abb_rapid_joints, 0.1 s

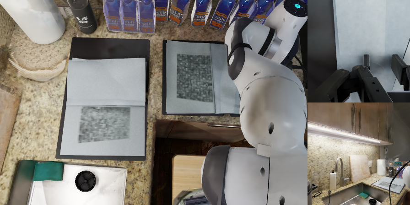R joints -79 47 -32 -85 27 123 -26, 696 -165 22, -1 -2 -100, 0 100 -2, 31. Camera 302 212 850, 28 -2 -96, 0 -100 2
MoveAbsJ [-78.7,47.3,-31.7,-84.5,26.8,123.3,-26.2], vmax, fine, tool0;
g_MoveTo 30.7;

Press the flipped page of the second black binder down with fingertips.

MoveAbsJ [-79.9,47.4,-30.6,-84.8,28.2,123.7,-27.6], vmax, fine, tool0;
g_MoveTo 30.4;
